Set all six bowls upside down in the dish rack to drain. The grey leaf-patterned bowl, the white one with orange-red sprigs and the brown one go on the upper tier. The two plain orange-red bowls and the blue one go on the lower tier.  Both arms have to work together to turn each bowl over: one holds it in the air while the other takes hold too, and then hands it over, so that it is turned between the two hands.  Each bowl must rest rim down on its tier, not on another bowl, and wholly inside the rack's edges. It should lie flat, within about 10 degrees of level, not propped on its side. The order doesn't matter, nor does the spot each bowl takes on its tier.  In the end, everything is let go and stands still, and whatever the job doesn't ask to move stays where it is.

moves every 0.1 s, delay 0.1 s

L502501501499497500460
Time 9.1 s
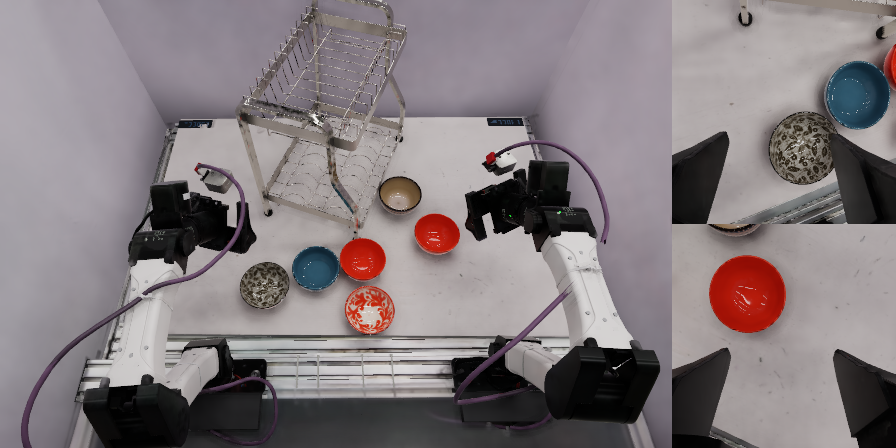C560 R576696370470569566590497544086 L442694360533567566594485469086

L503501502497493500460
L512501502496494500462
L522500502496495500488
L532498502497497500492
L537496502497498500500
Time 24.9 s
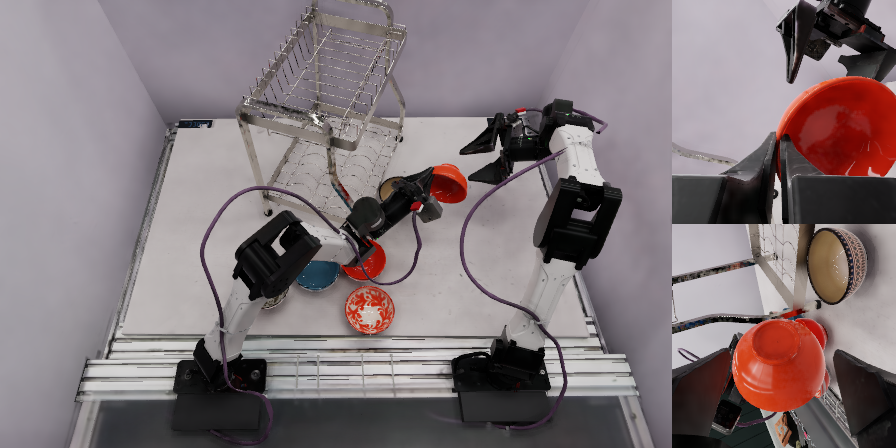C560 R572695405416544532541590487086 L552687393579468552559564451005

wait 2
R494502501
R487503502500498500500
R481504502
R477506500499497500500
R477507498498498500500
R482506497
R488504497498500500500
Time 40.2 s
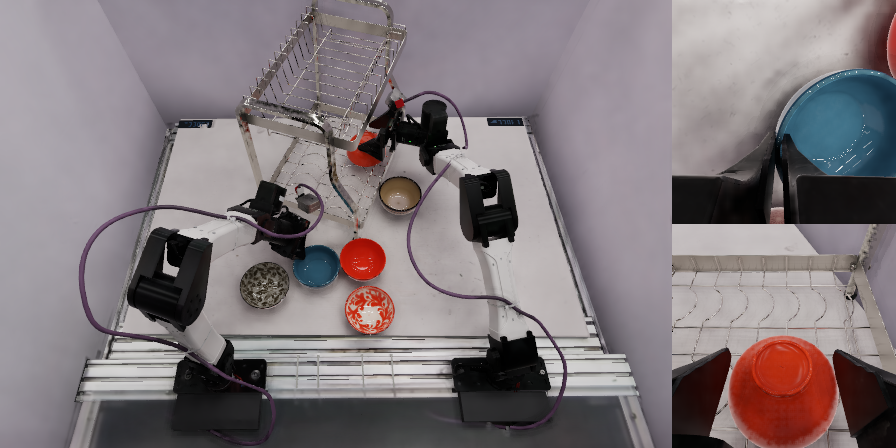C560 R513712447407508536536500593085 L474737367549583525575473440007

hold
L500497497499501500494
R500499499 L499496494498501500494
R501497499 L499490494
R501495498 L499485495498502500494
R501492498 L499477497500503499494
R501488497 L499468501502503498494
R503484497 L500456509508504496494
R504478497 L500447516513505494494
R505472496 L498442520519506493494
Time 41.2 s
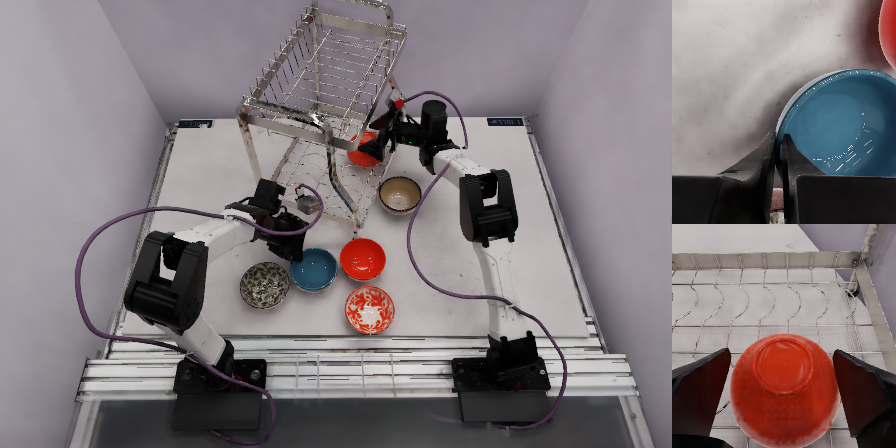C560 R513713446407509536536502593085 L473734364548585521574474438007

R507466496500499501500 L493441522522506492494
R509460493498500503500 L491442521525506492494
R511458490496502505500 L491443521527506493494
R512460483490503507500 L496445518529508493494
R514466477485505508500 L501449515530509493494
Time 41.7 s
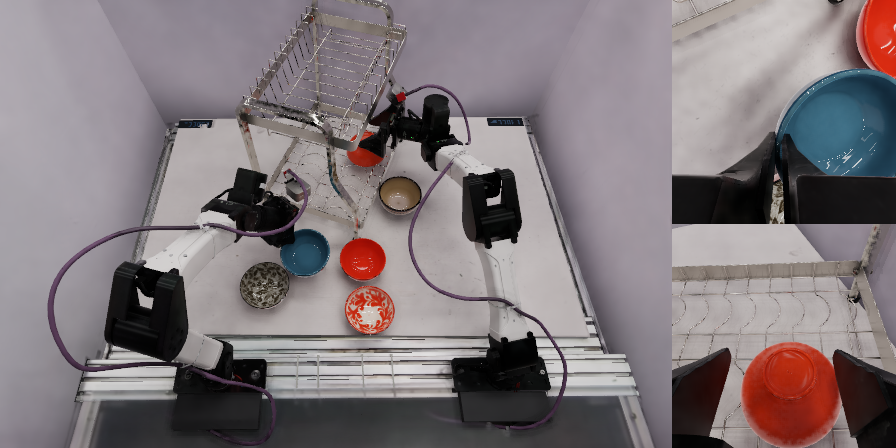C560 R513707445407509536536505593085 L469717370553576537569487429007

R513472472481506509500 L506454512531510493494
R511475469479507510500 L509457510530510494494
R509476467478508510500 L511457510531510494494
R507474466479508511500 L514455511532510493494
R504473465479508511500 L515455510532511493494
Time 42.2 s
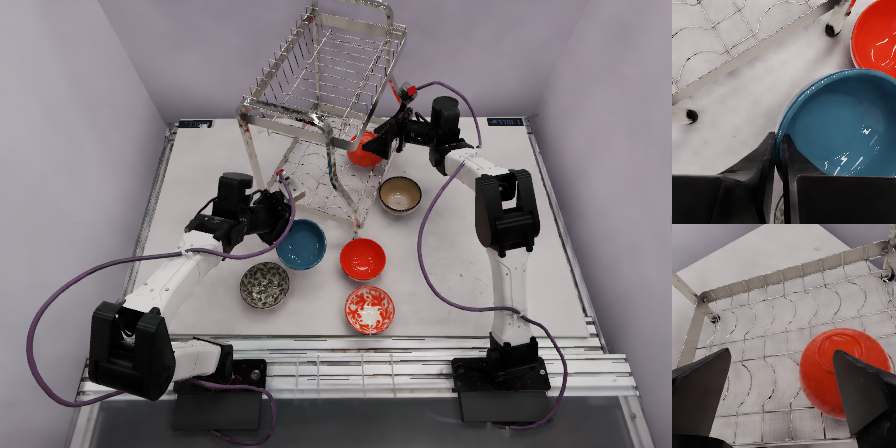C560 R516700433408511538539532586085 L469707371560561552561507421007

R501473464480508511500 L517454508532511493494
R498475463480507511500 L519453507532512494494
R497476462480507511500 L519453505532511494494
R495478461480507511500 L518452504532511494494
R495479460480507511500 L517452503532510494494
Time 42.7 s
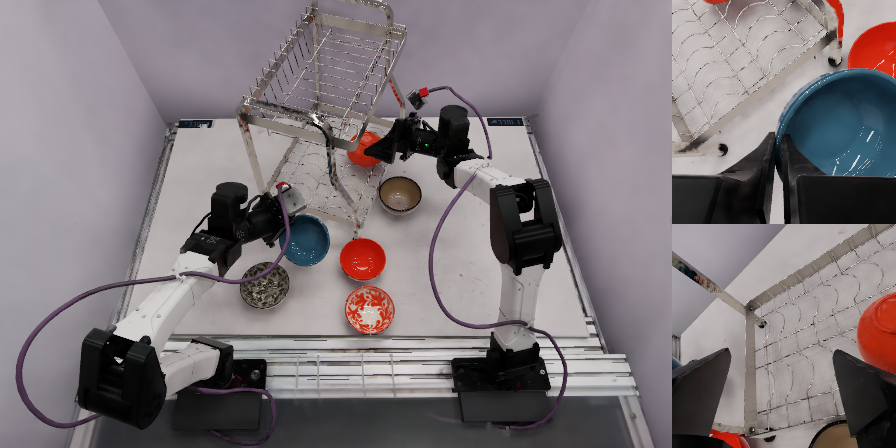C560 R517693419410512542541557571085 L473699370568545559552527419007

R496480461480508512500 L516452502532510494494
R496481462480508512500 L517451501533510494494
R496483462480508512500 L516450499533510494494
R496484463480508512500 L516449498533510494494
R495485463480508513500 L515447496534509493494
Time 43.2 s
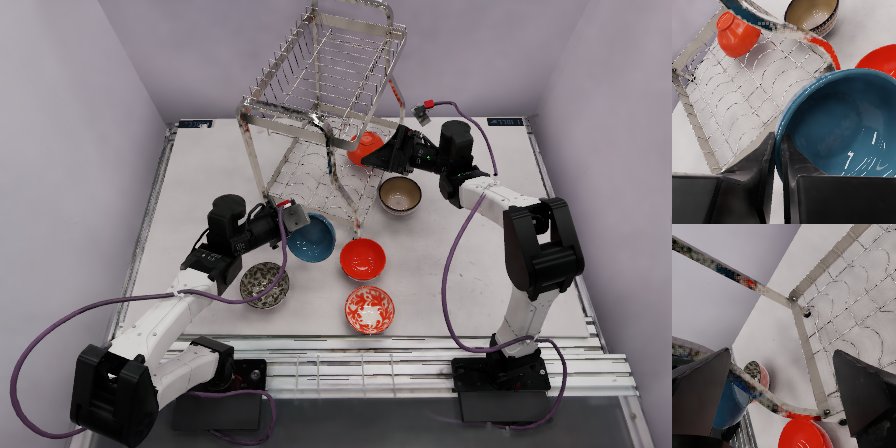C560 R514688403412513545537578551085 L478693369575528560544546423007

R495486463480508513500 L514446495534509493494
R494488463481508513500 L513449492533509493494
R493490462481507512500 L512450491532508493494
R492493462481507512500 L512453489531508494494
R491496463482506512500 L511455488530507494494
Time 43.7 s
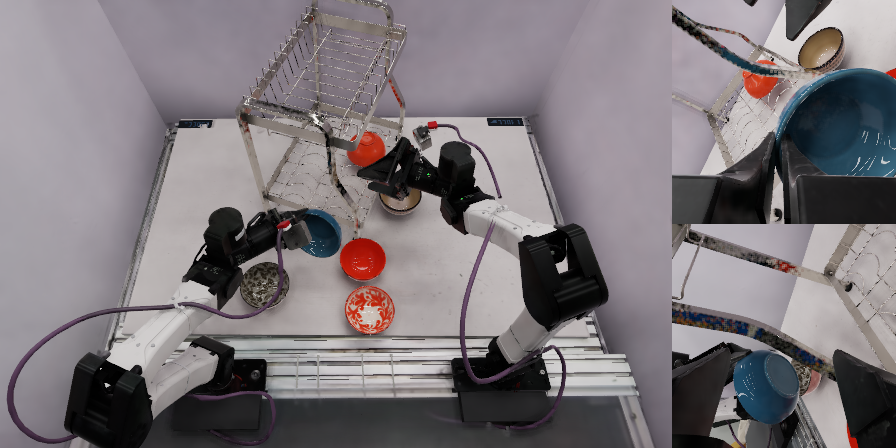C560 R511684387413513548529592528085 L482686366582512556538563432007

R495498475486506509500 L508459492525505494494
R495500480487505508500 L506460492524504494494
R496500483489505507500 L505462493522504494494
R495503481489505507500 L505464492522504495494
R496502483491504506500 L504466493520503495494
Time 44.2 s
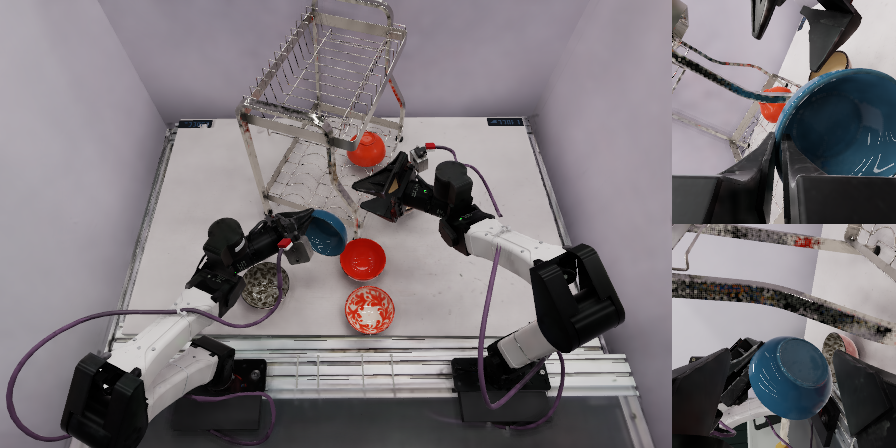C560 R507684376414514548522597510085 L486682363586502551534573441007

R497500487493504505500 L503467493518503495494
R499499491495504505500 L502469494516502495494
R499501491496503504500 L501470495515501494494
R498502491496502503500 L501471495514501495494
R498502491497502503500 L500472495514501495494
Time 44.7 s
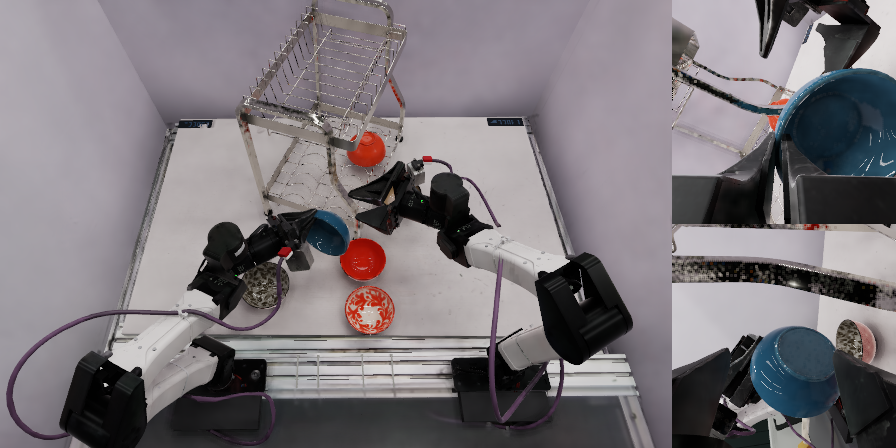C560 R505685371414515548518598500085 L487680361588498548532578446007

R499501491497502503500 L500472495514501495494
R500502491497502503500 L500472495514501495494
R501501494499502503500 L500473496513500495494
R502501497500503502500 L499472497512500495494
R502501499 L498473498511499494494
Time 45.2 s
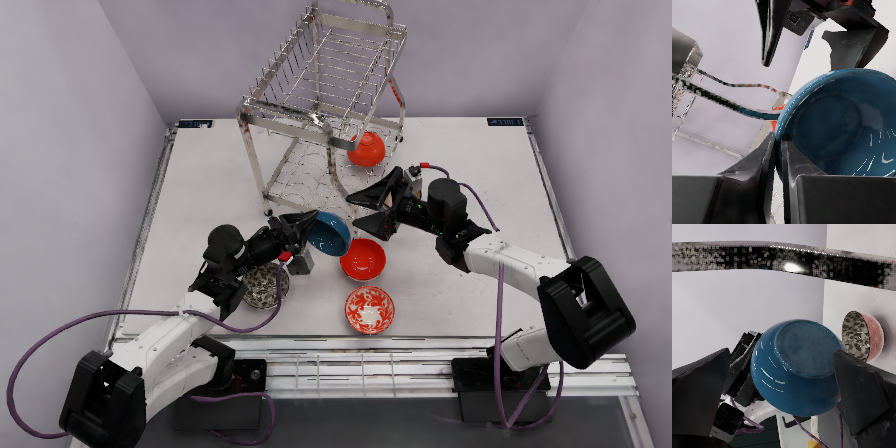C560 R504685368413516547516599496085 L488680360589496546531580448007

R502500499 L498473499511499494494
R502500499 L498474499510499494494
R503500499 L498475499509499495494
R502499499 L498480499507499496494
L498486500505499497494
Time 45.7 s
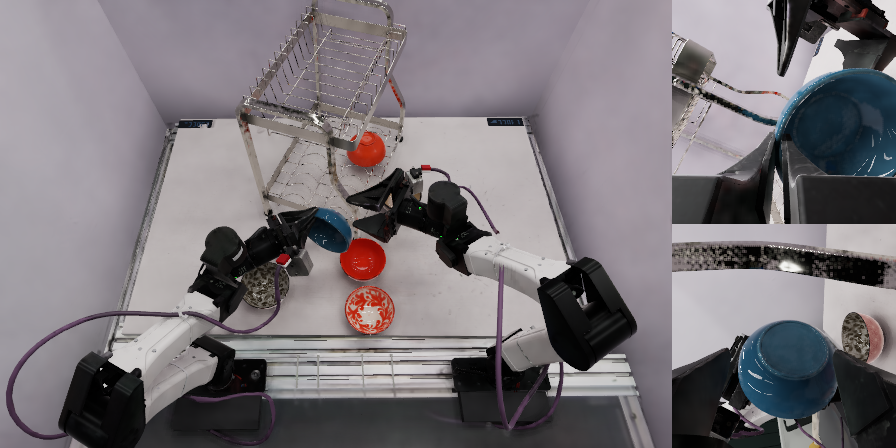C560 R504686368414515549515599496085 L488676359589491546533582453007

L499492501503499498494
L500497501
hold
L500503502
L500503502
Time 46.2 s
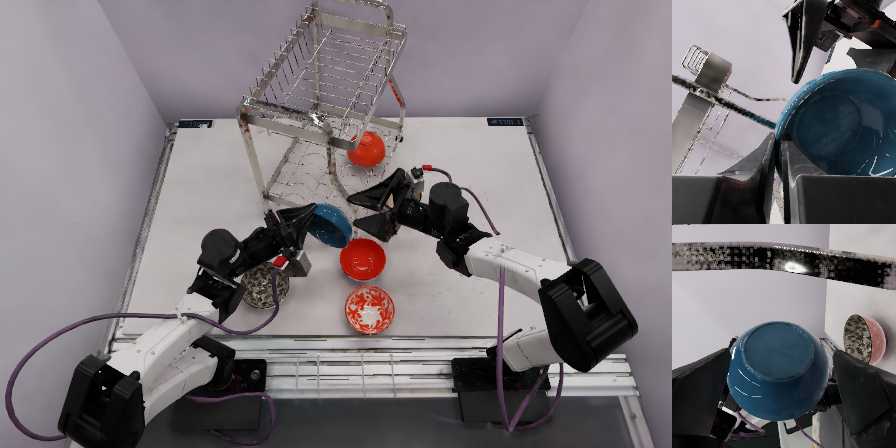C560 R504685368414514550514599497085 L488672359588486545535583457007

L500503502
L500503502
L500503502
L500502501
hold
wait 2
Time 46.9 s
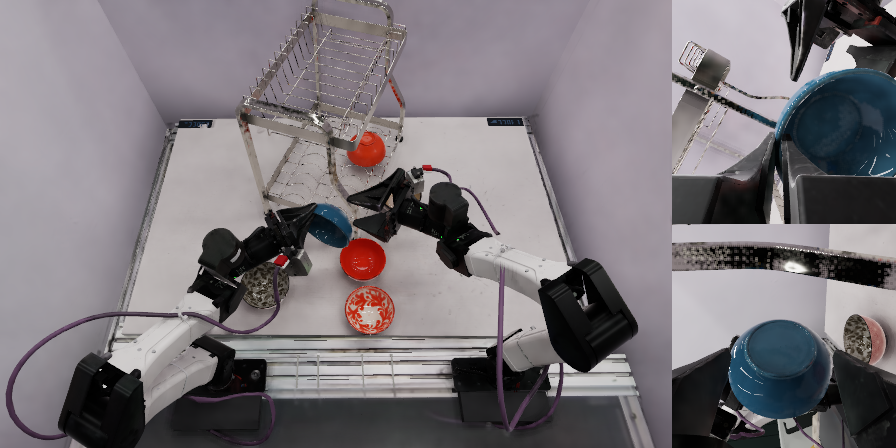C560 R504685368414514550514599497085 L488673359588487546535583456007

R494502501498498501500
R489502503497497501500
R482503504496497502500
R479501505496497502500
R479495506498498503500
R482490507499498504500
R487489509500499504500
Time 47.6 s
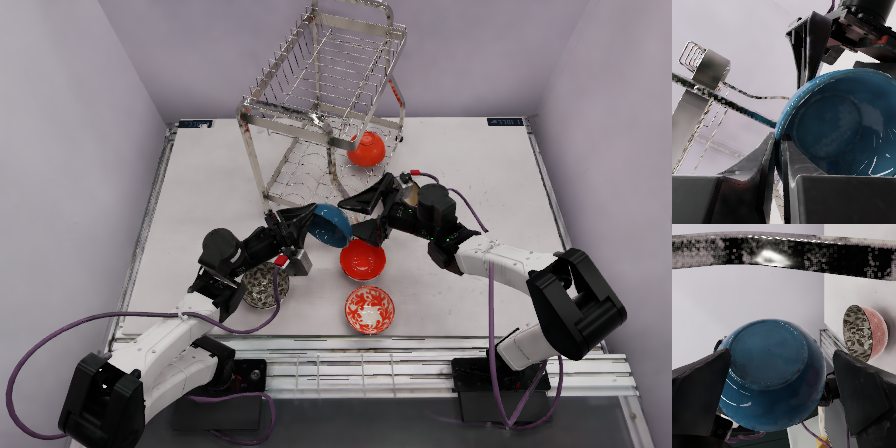C560 R500689367413517546515598491085 L488673359588487546535583456007

R489491508
R489492504
R488491502
R488491502
R489491501
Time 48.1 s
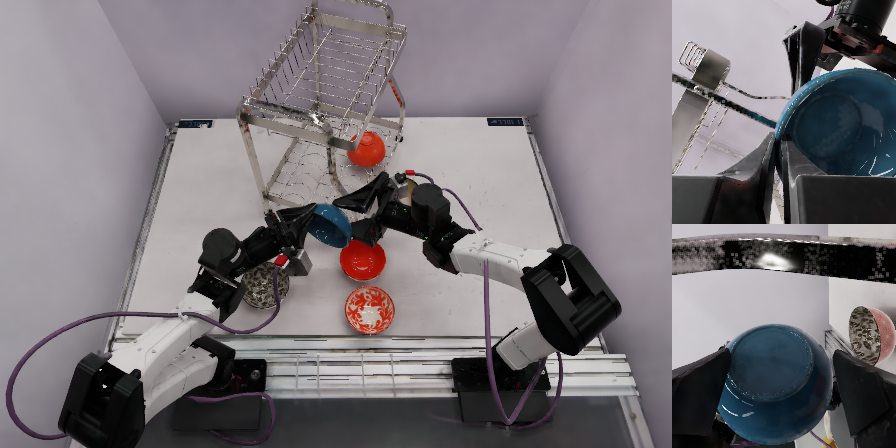C560 R497688367413517546513599489085 L488673359588487546535583456007

R490491501503499502500
R491491500503498502500
R491491500503497501500
R491492500502497501500
R492492500502497501500
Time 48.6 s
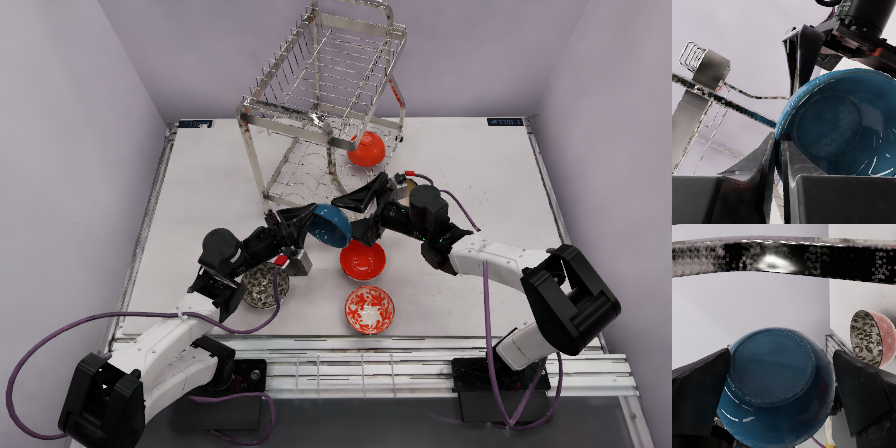C560 R496688368414516548513599489085 L488673359588487546535583456007

R493493499502497501500
R497497501
R500500502
R501500502
R501499502
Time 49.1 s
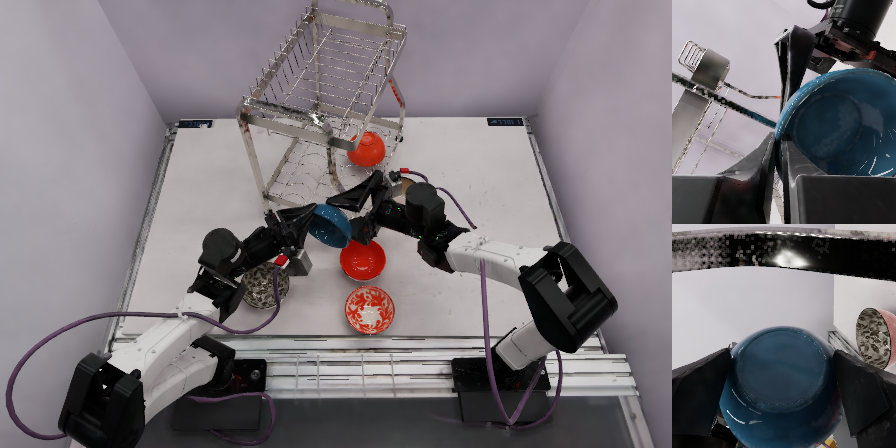C560 R493686367412515545512599491085 L488673359588487546535583456007

hold
hold
R500499500501500500472
R500500500500500500472
R500500499500499500478
R499500498500499500488
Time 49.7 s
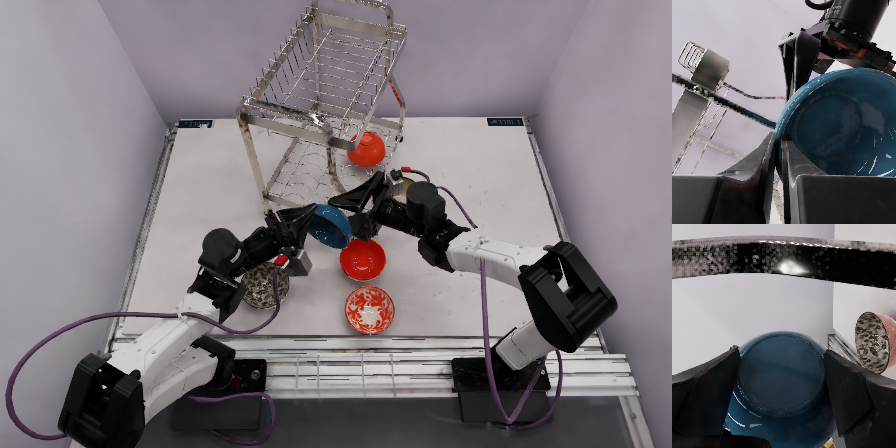C560 R494686368413515547512599492070 L488673359588487546535583456007

R499500498500499500488
R499500498500499500488
R499500498
R499500498
R499500498
R499500498
R499500498
R500500498
hold
R500500498
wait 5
L500500500500500500530
L500500500500500500530
L500500500500500500526
R502500505499503501490 L500504501
R504500508499504501490 L500505501497500502500
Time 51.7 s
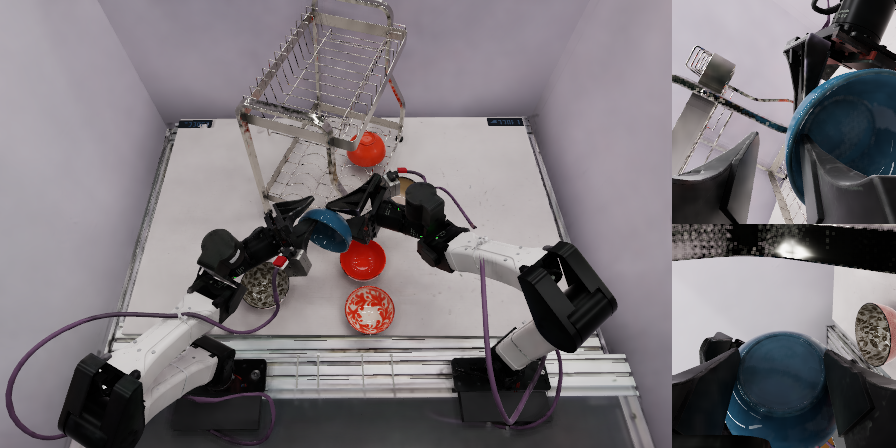C560 R493686366411515542513599493070 L488672359588485545536583458035

R503500507499504501490 L500505501
R503500507499504501490 L500505501
R502499505500503501490 L499509497495501502500
R503498505501502501490 L498512493494502503500
R504497506 L493511487494502503500
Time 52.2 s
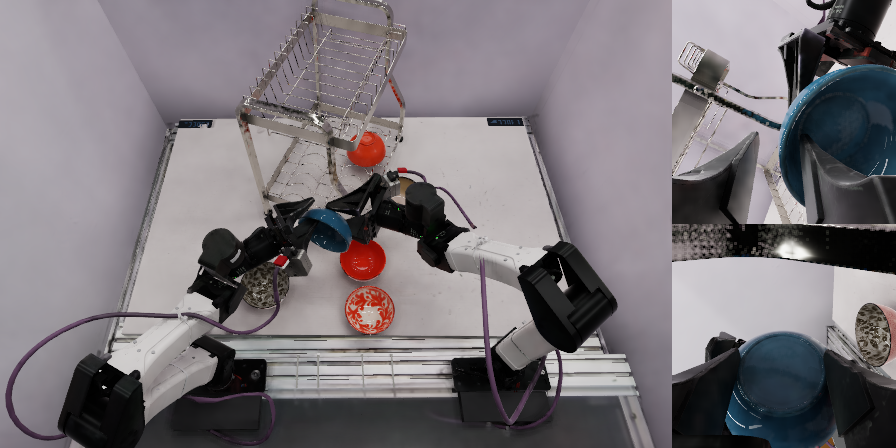C560 R493686366411515543513599493070 L488673359588487546535583456035

R506496508502500501490 L490510482494503503500
R511498509504499499490 L486513482496500505500
R515500509507498497490 L483519485497498508500
R523492504512497496490 L491529491496498513500
R529486499516496496490 L498535496494499516500
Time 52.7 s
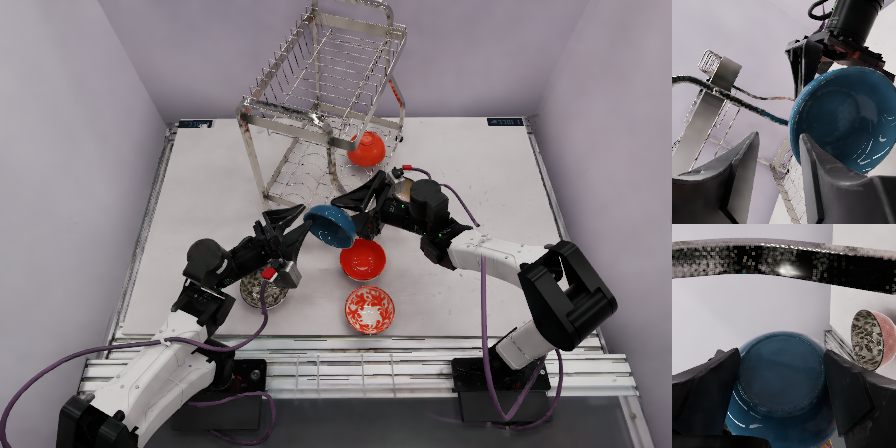C560 R496687369412515544514599494070 L483669352588487545534585459035

R535480496520496495490 L505543500492500520500
R538474493523496495490 L508539500493501521500
R538474497526497494490 L511533501494502522500
R537479501526497493490 L512529502495502522500
R535486509526499491490 L511530502495502523500
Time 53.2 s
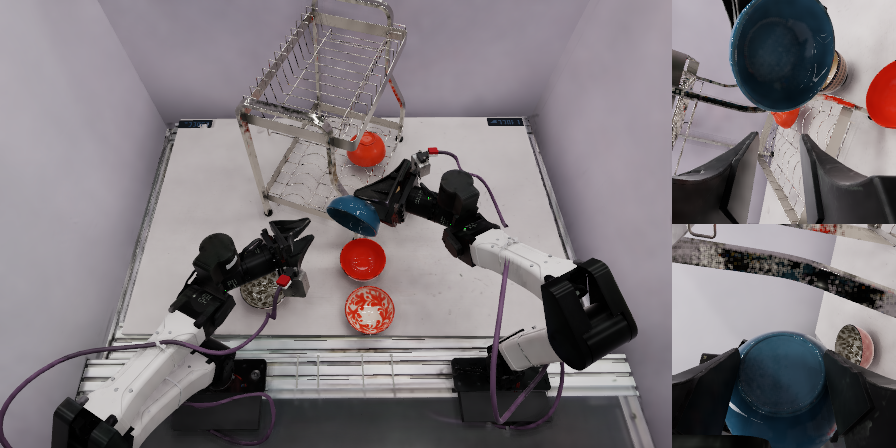C560 R509678371412507547517597518070 L485681352589510545515587453035

R534490514527500490490 L510531501496503524500
R530489520528501489490 L508531500496503524500
R527486524530502489490 L507530500496504525500
R521485531532502489490 L507529499496504525500
R516486537533502488490 L506528498497505525500
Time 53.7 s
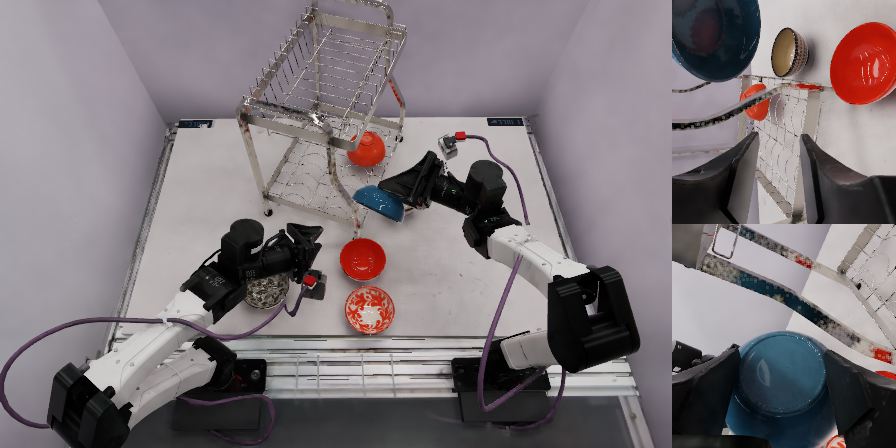C560 R522677379415504552529586541070 L490692352584537540488584447035

R512491541532503487490 L505527498497505525500
R510494543531504487490 L504526497497505525500
R505497542531504487490 L504524498497505524500
R502498543531504487490 L503523497497505524500
R497501542530504487490 L502523497497505524500
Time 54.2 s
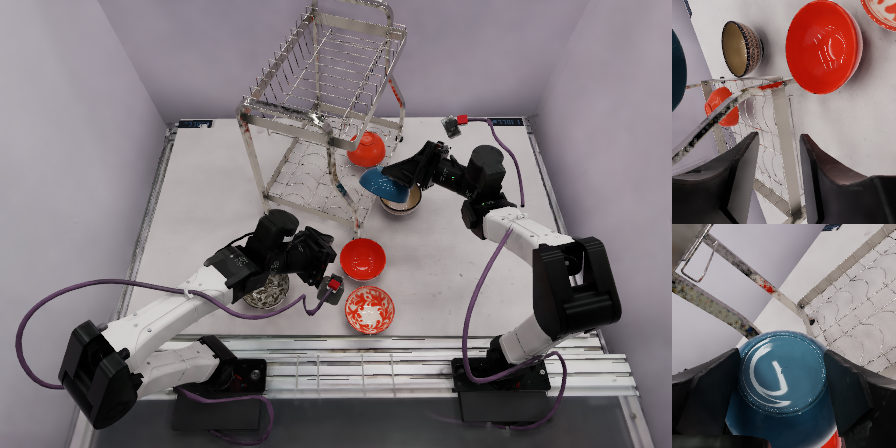C560 R525680393416501555541566562070 L493702352571562532461573444035

R494501541530504487490 L501521497497506523500
R489502539529504487490 L501521497497506523500
R485502537529504488490 L499521496496506523500
R479504532526503489490 L501519495496506521500
R477507528524502489490 L502518495496506520500
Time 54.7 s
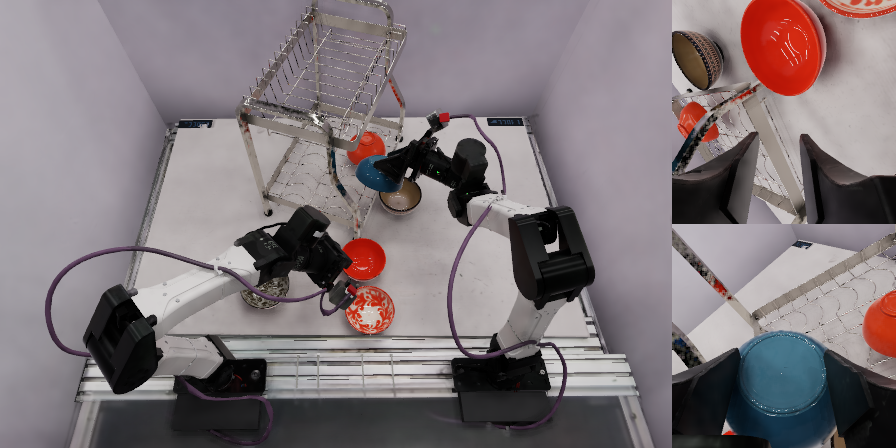C560 R521688406417499556551542575070 L495710352554581524439557445035

R476508525522502490490 L502517495497505518500
R476507524522502490490 L502516495497505518500
R483499519518502493490 L500512496497504513500
R484497517517502494490 L500510496497504512500
R486493516516502495490 L499509496498503511500
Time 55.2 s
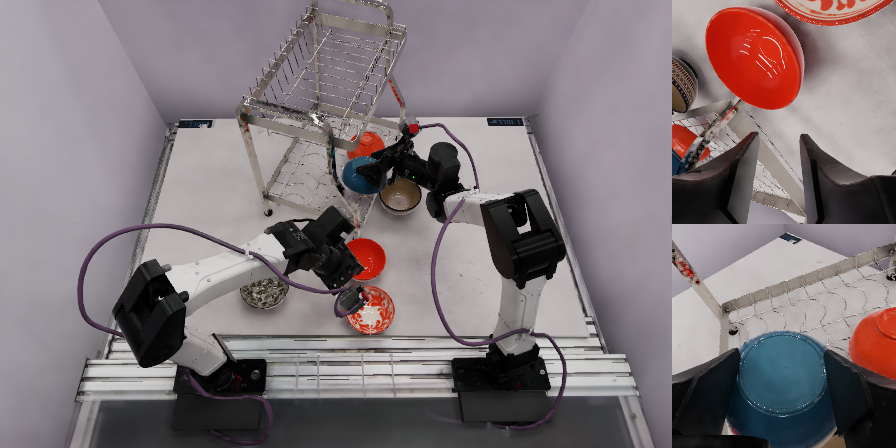C560 R512698412416501555553524581070 L498716352538590519426542447035

R485492516516502496490 L500508496498504511500
R487493515515502496490 L500508495498503509500
R488494512513501497490 L499507496498503508500
R490491511512501498490 L499505496498502507500
R491489511511501498490 L500504496498503506500
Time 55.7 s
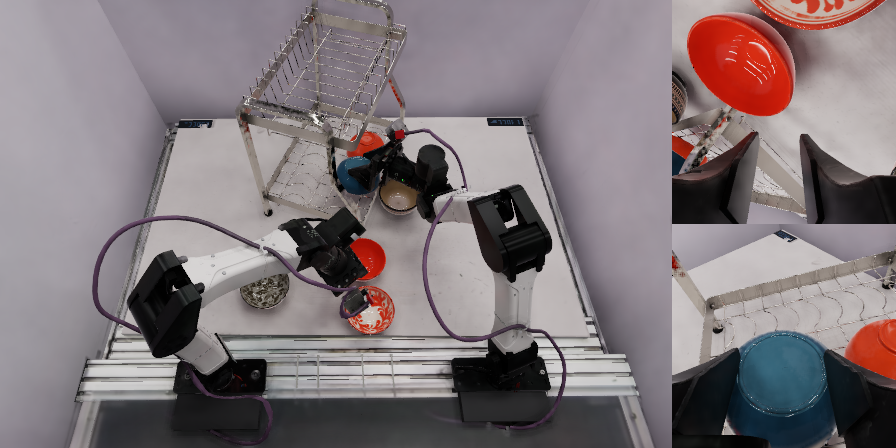C560 R507702415416501554554514583070 L498719351530594517421535449035

R492488510511501499490 L500504496498502506500
R491488509510501499490 L500505495497503506500
R491489509510501499490 L500505495497503506500
R492488508509501499490 L500504495498502505500
R494486508509501500490 L499502495498502504500
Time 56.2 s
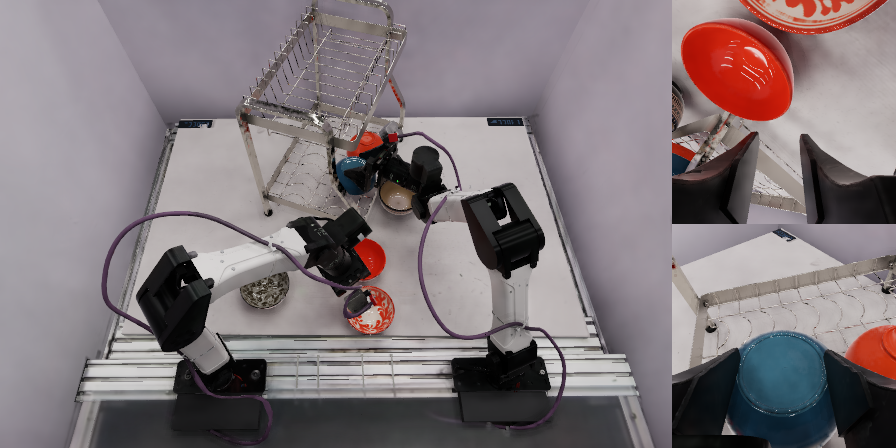C560 R505704416416500554554510584070 L499720352526595516419531450035

R497484508508501500490 L499501495498502503500
R498483507508502500490 L498501496498501502500
R498484507508502500490 L499501496498501502500
R498484507507501500490 L499502496498501502500
R498485506506501501490 L499501497
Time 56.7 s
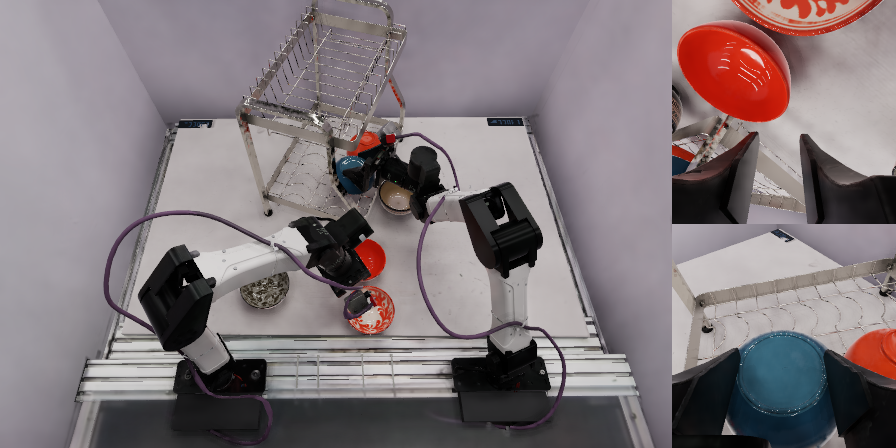C560 R504704417416500554554507584070 L499720351524596515418529450035

R498488504505500501490 L500501498
R499495501
hold
hold
R500502499
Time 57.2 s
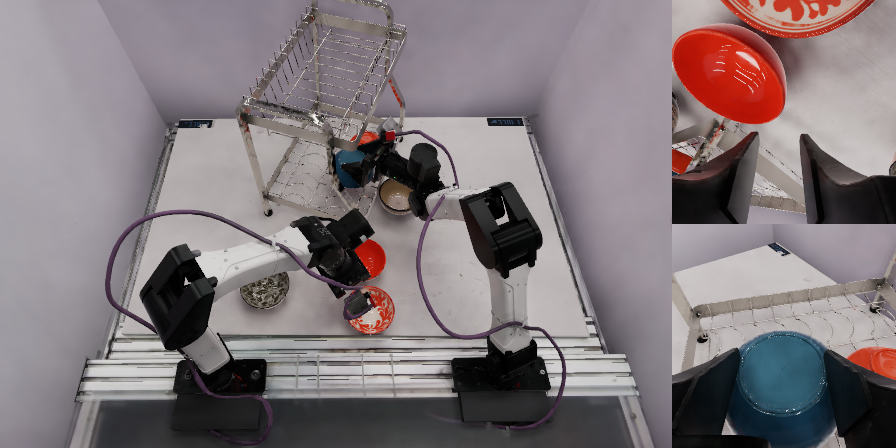C560 R503700418416496554554503584070 L498721351523596514417527451035

R500503500
R500502500
R501502500
R500502500
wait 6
R499507504498502497490 L502500501501500499500
R497514508497504494490 L504501502501499498500
R490517513496505493490 L506504502
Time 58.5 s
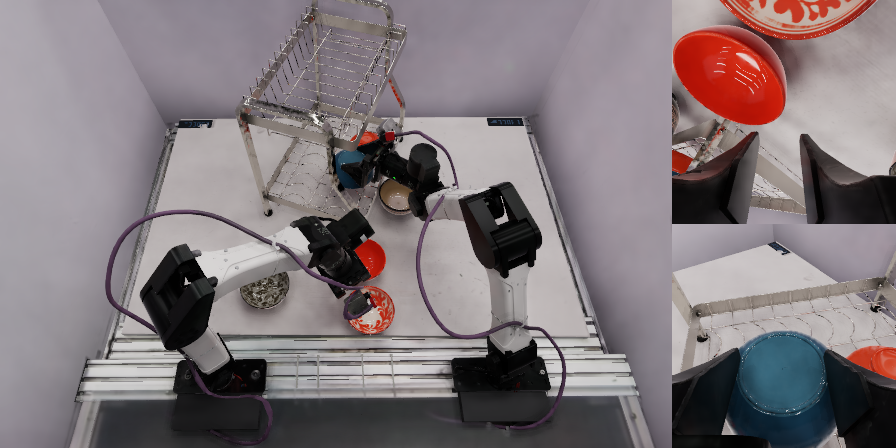C560 R503701419416497555555503584070 L499721350523596514417527451035

R483519516496505492490 L506506501
R476519519496504493490 L505510499
R472518520496504494490 L504512498
R470516522496504496490 L502514497
R470515522497504497490 L499518496
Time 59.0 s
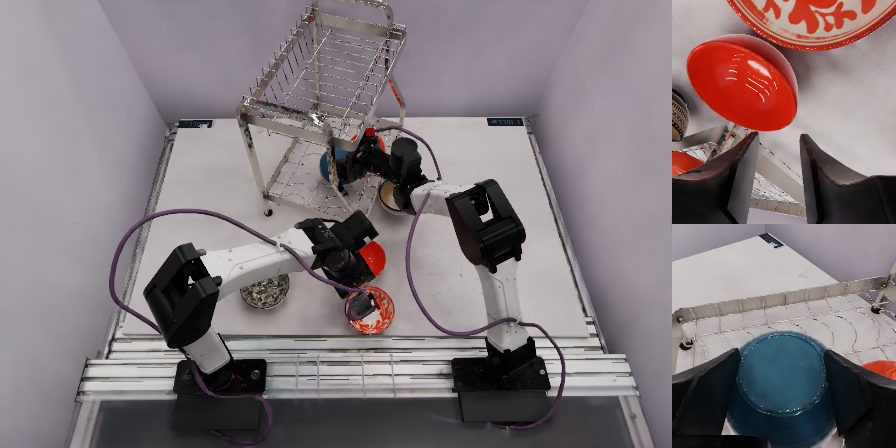C560 R494704425418501557557501582070 L502721351526595515417530453035

R471515523498504497490 L497522496
R473515522498504498490 L496524496499498502500
R482512516498504498490 L496520497
R485512514498504498490 L495520498
R488511512498503498490 L495519498499497502500
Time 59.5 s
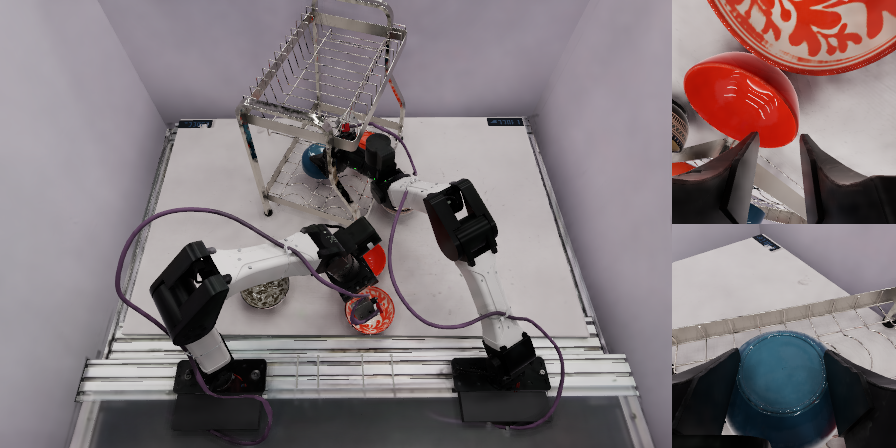C560 R482709432420502559559501581070 L504726350526595515417530453035

R487508513499503499490 L494520498499497502500
R488509510 L493519498499497502500
R490510507499502498490 L492518498499497502500
R491509505 L492516498499497502500
R493507505 L493516498499497502500
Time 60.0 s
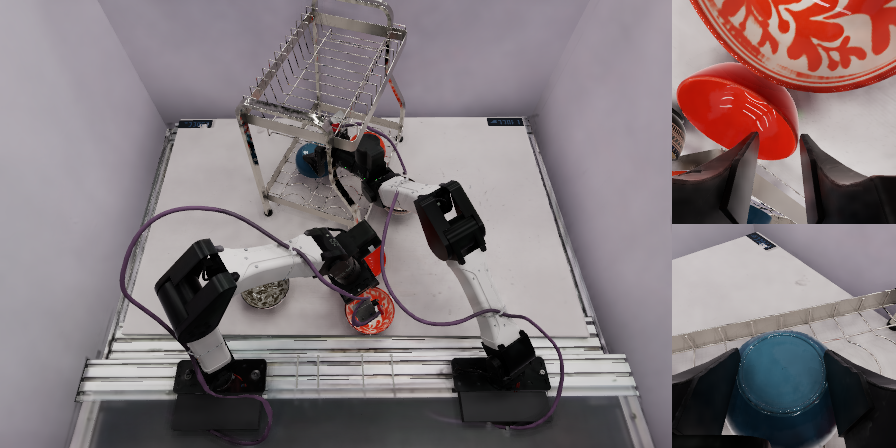C560 R478712436421502561561501579070 L504729351526595515417530453035

R494506505 L492516497499497503500
R494505505 L491516497499497503500
R494505505 L491516497499497503500
R495504504 L490514497499497503500
R497503502 L490512497499497503500
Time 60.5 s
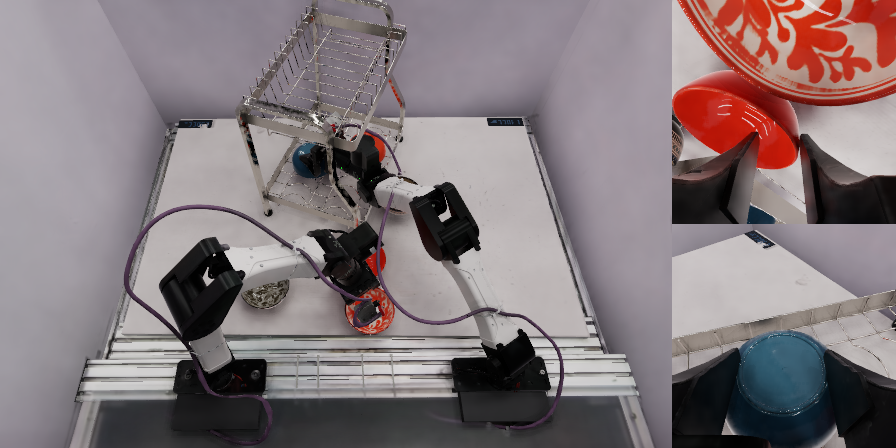C560 R475715438421502561561501579070 L505732351526596514417530453035

R499501501 L490511497499497503500
L490510497499497503500
L490510497499497503500
L491509497499497502500
L493506499
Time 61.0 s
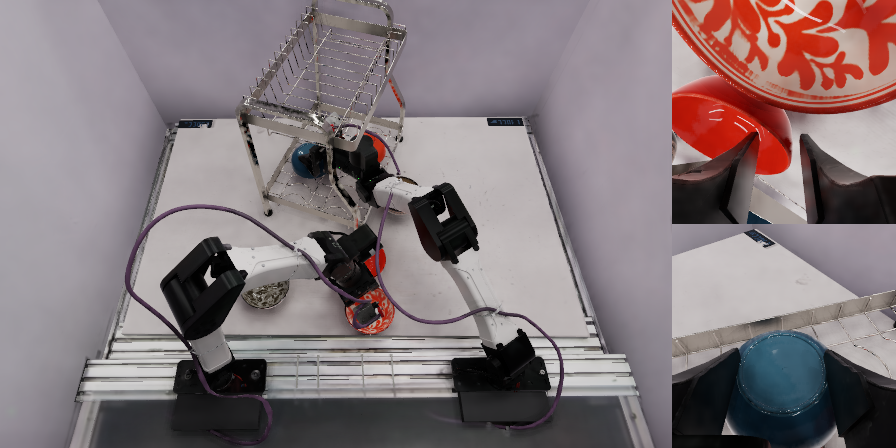C560 R475715438421503561561501579070 L504734350524596514417528452035

L497502501
L499499502
L500498502
L500498501
hold
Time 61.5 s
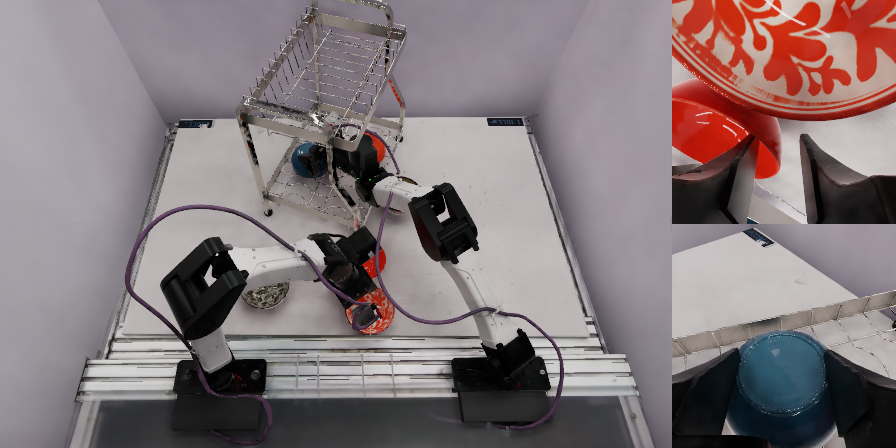C560 R475715438421503562562500579070 L502735350523596514417527451035

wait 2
R500501499500501500516 L500499501500501500464
R500501499500501500516 L500499501500501500464
R500501499500501500514 L500499501500501500477
L501498500500501500495
L501499500500501500495
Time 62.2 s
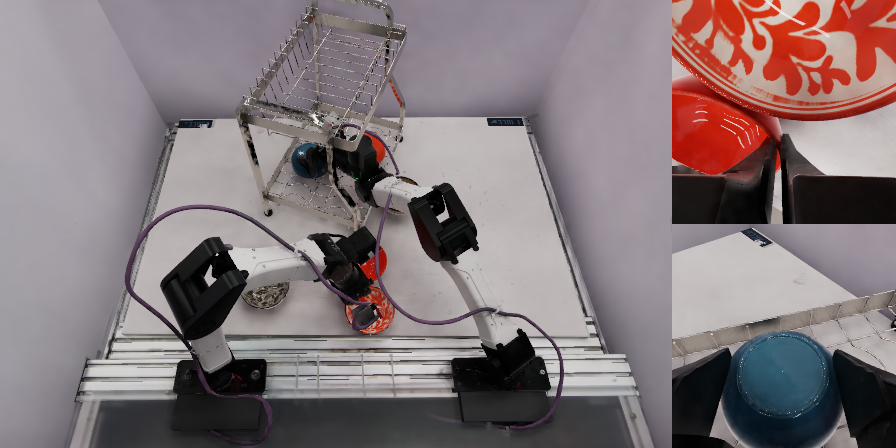C560 R474715438422503562563500578085 L502735350523596514417527451005

L501499500500501500495
hold
L498497499500500501495
R501500499499499500500 L496495497499500502495
R501498498 L497489498
R501496498 L499482500500499500495
R501491497 L507470505503498496495
R502486497 L516460510506496491495
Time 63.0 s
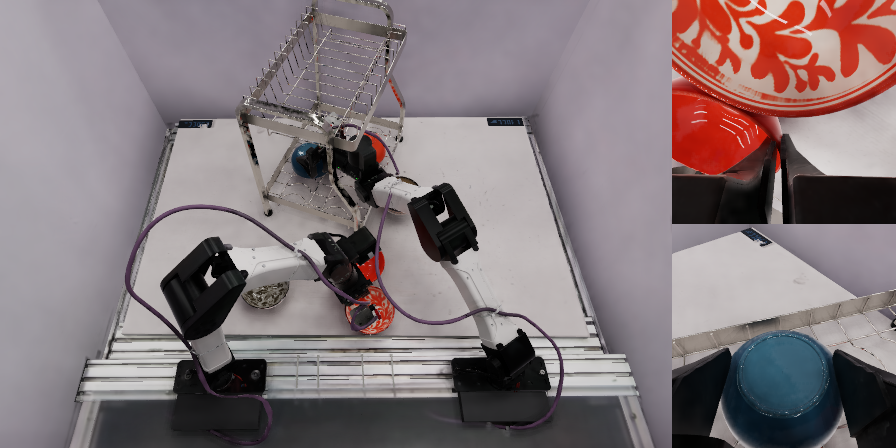C560 R474715438422503563563500578085 L501735348520597512417523450005

R503480495 L529452514509495484495
R503476494499498501500 L536449516510493479495
R502479494 L534456513509494480495
R505478491496497505500 L540459513510493476495
R508480488493495508500 L546459513511492472495
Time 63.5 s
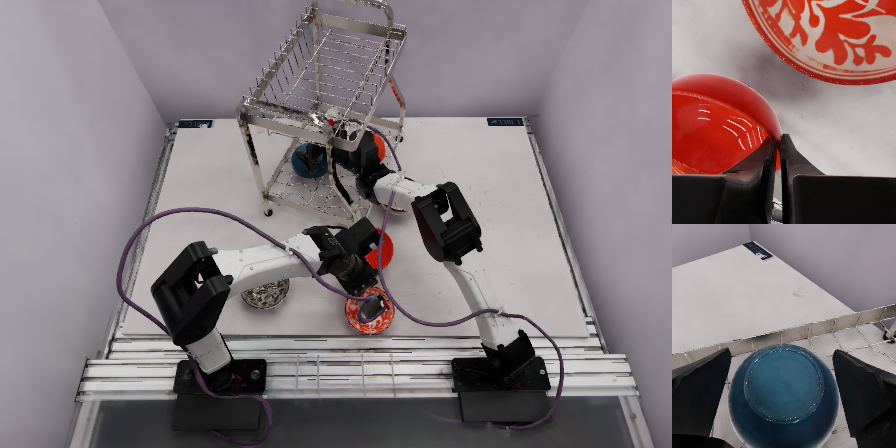C560 R475709438422501563563499578085 L506725351530594518422535449005

R519485486488494512500 L547458515512491469495
R529484489486494515500 L544459517512490467495
R541484493484496517500 L536464519511489468495
R547485495483497518500 L530468520510488469495
R546483493482497518500 L528467520510489470495
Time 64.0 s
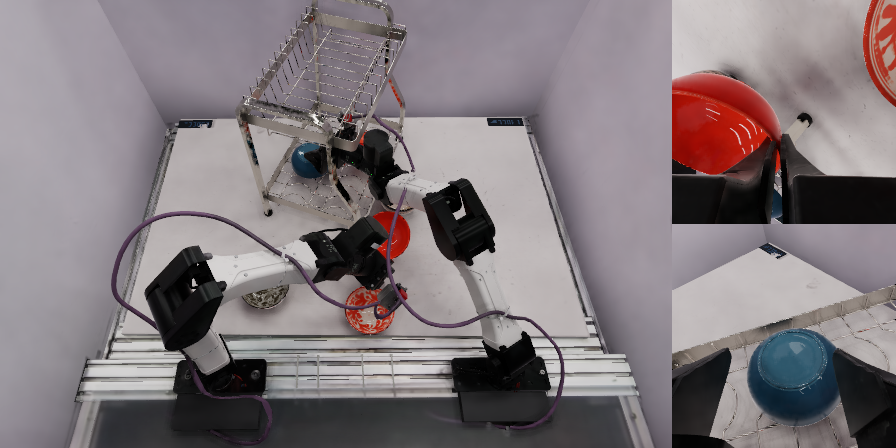C560 R483706433420501560559518579085 L519717356552579531440560448005

R543481490482496518500 L527464521510489470495
R540477488483496518500 L526461522510489470495
R539474487483496518500 L525458524511489469495
R540474486483497518500 L524458525510490469495
R540475486483497518500 L522459526510490469495
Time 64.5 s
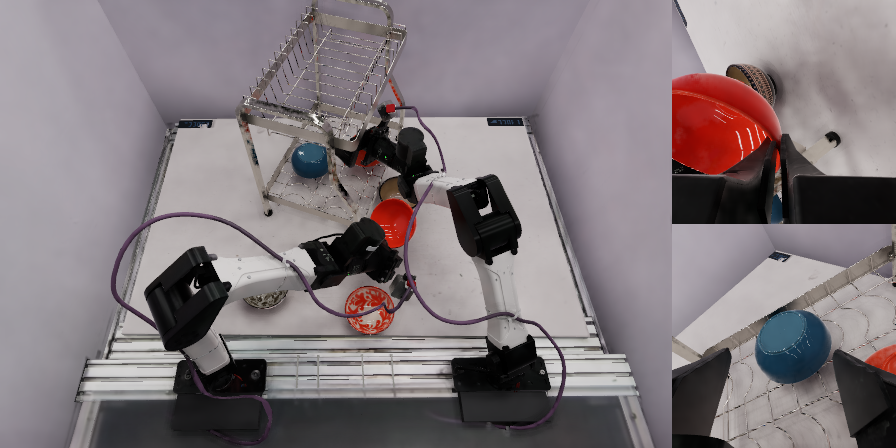C560 R500702431421498561553546571085 L525713361566562542462576448005

R540477484482497518500 L522460527510490469495
R539477483482497518500 L520463528510490470495
R538478482482497518500 L517466530509489470495
R538478481482498518500 L514464531509489470495
R538478480482498518500 L512460531509489469495
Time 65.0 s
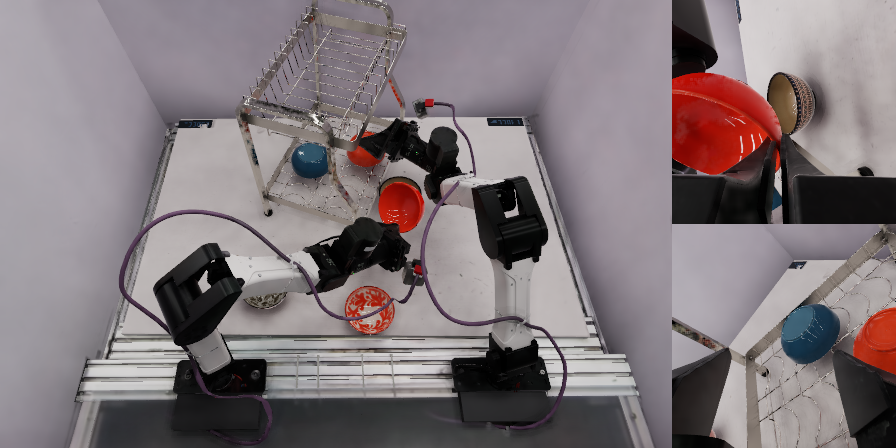C560 R515695427422495562542569559085 L532706367575540552487587452005

R538479480482498518500 L511458530510489469495
R537480479482498518500 L510457530510490468495
R537481478482498518500 L509456529510490468495
R537484477482499518500 L508456530510491468495
R537485477482499517500 L507453530511491468495
